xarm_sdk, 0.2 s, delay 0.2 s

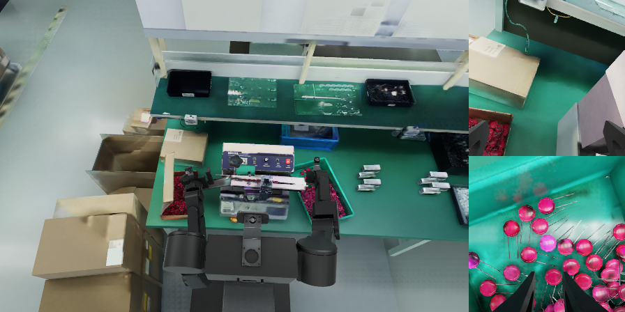R 559 -357 53, 41 0 -91, -2 -100 -1, 24. L 443 240 280, 93 2 -36, 13 -95 29, 99. Camera -180 45 1502, 51 2 -86, 6 -100 1
right.set_servo_cartesian([558.7, -357.2, 52.9, -179.6, -24.0, -1.1])
right.set_gripper_position(204)
left.set_servo_cartesian([442.9, 240.1, 280.3, 141.0, -62.6, 43.4])
left.set_gripper_position(843)

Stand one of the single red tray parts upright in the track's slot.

right.set_servo_cartesian([551.0, -362.3, 29.4, -179.7, -22.0, -2.1])
right.set_gripper_position(213)
left.set_servo_cartesian([442.6, 242.4, 281.3, 141.0, -62.6, 43.4])
left.set_gripper_position(842)
